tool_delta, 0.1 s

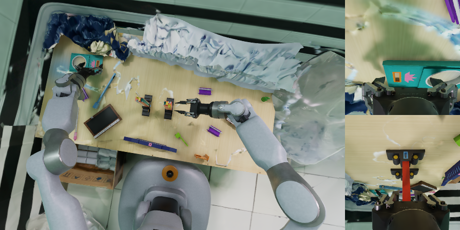R 11 848 93, -85 51 12, -14 -1 -99, 34. L -461 979 360, 6 71 70, -100 0 9, 102. Camera 987, -1 100 6, 100 1 0

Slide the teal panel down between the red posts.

R500500500500500500499 L499499502500500500460
